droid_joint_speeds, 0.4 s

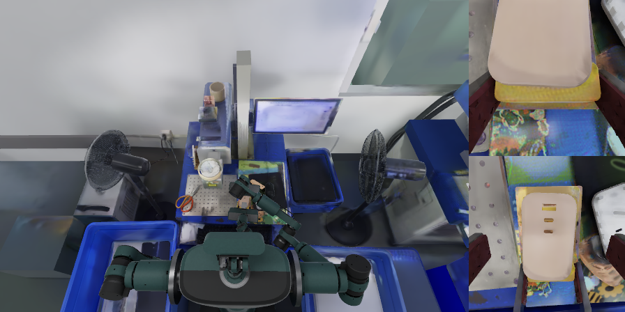R joints 147 -122 42 47 18 -100 -118, 463 -40 210, 17 -2 -98, -11 -99 0, 75. L joints -75 -133 148 -70 66 73 -52, 410 -37 149, 64 -5 -77, -9 -100 -1, 54. Camera -126 -17 1490, 55 2 -83, 1 -100 -2

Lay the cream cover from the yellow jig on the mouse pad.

[-0.03, 0.02, -0.01, -0.01, -0.02, 0.04, -0.01, 0.13, 0.01, 0.01, 0.00, -0.02, 0.01, -0.01, -0.02, 0.84]
